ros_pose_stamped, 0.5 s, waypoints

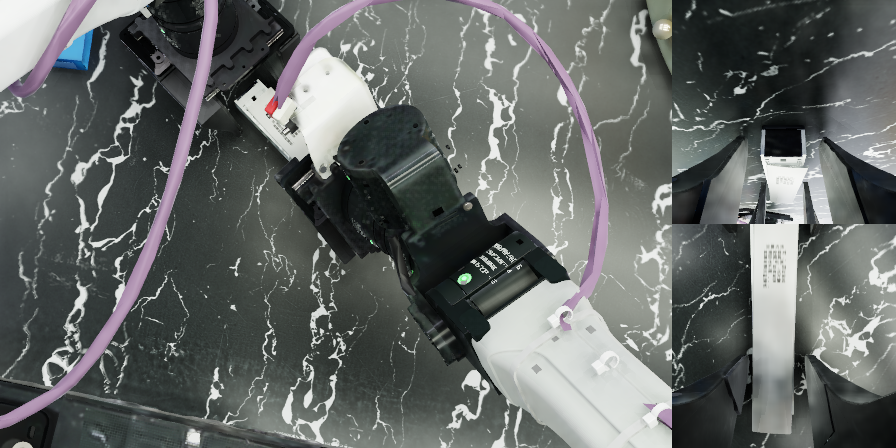R 276 17 31, 39 57 -72, 83 -56 0, 44. L 334 108 16, -8 -10 -99, 83 -55 -1, 52. Camera 143 -9 767, 13 3 -99, 22 -98 0
right_pose: {position: {x: 0.2760, y: 0.0166, z: 0.0306}, orientation: {x: -0.820, y: -0.435, z: -0.328, w: 0.174}}
right_gripper: {position: 0.0438}
left_pose: {position: {x: 0.3340, y: 0.1082, z: 0.0162}, orientation: {x: 0.879, y: 0.473, z: -0.058, w: 0.027}}
left_gripper: {position: 0.0523}

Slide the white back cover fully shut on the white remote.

right_pose: {position: {x: 0.2773, y: 0.0180, z: 0.0304}, orientation: {x: -0.815, y: -0.438, z: -0.334, w: 0.178}}
right_gripper: {position: 0.0254}
left_gripper: {position: 0.0247}
